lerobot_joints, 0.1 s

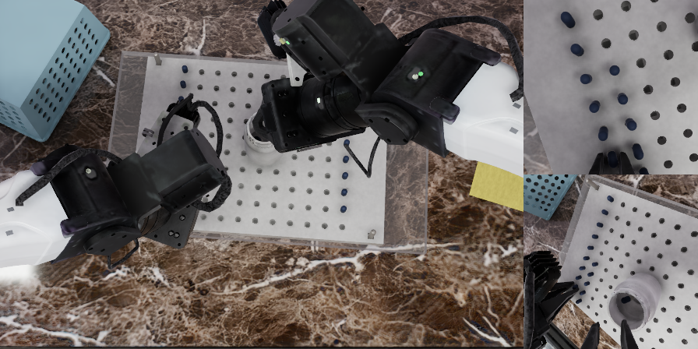R joints 55 108 88 -40 -12 37, 265 -3 140, 13 53 -84, 34 -82 -46, 16. L joints -60 99 61 -38 -12 -39, 206 112 49, 30 -11 -95, -34 -94 0, 13. Camera 0 -4 875, 27 1 -96, 0 -100 -1
{"right_j1.pos": 55.1, "right_j2.pos": 108.2, "right_j3.pos": 88.5, "right_j4.pos": -39.9, "right_j5.pos": -12.4, "right_j6.pos": 37.2, "right_grip.pos": 17, "left_j1.pos": -59.9, "left_j2.pos": 98.6, "left_j3.pos": 61.4, "left_j4.pos": -38.2, "left_j5.pos": -12.3, "left_j6.pos": -38.9, "left_grip.pos": 14}

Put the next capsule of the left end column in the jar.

{"right_j1.pos": 54.7, "right_j2.pos": 108.5, "right_j3.pos": 88.5, "right_j4.pos": -40.2, "right_j5.pos": -12.2, "right_j6.pos": 36.7, "right_grip.pos": 19, "left_j1.pos": -59.8, "left_j2.pos": 99.2, "left_j3.pos": 61.1, "left_j4.pos": -37.9, "left_j5.pos": -12.5, "left_j6.pos": -38.6, "left_grip.pos": 13}
